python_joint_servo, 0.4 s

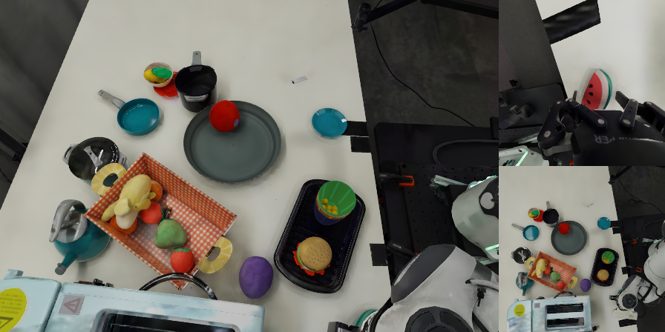R joints 4 14 33 -151 -13 160 151, 303 273 20, -8 2 -100, 97 -21 -9, 88. Camera 527 268 731, 3 -46 -89, -100 -6 0
arm.servo_j([0.066, 0.242, 0.575, -2.644, -0.223, 2.791, 2.634])
arm.gripper.move(0.088)

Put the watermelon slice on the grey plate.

arm.servo_j([0.063, 0.237, 0.578, -2.646, -0.215, 2.789, 2.617])
arm.gripper.move(0.048)
